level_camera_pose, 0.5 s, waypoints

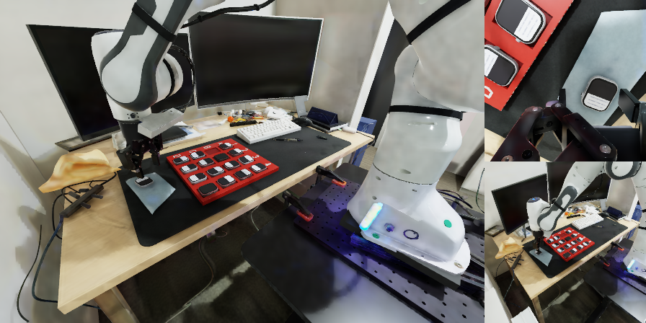R -283 320 482, -3 100 1, -30 1 -95, 66. Camera 368, 0 52 86, 100 -1 0
R429580370497600501470501405066

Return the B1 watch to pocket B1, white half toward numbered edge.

R425584367501600500451500413066
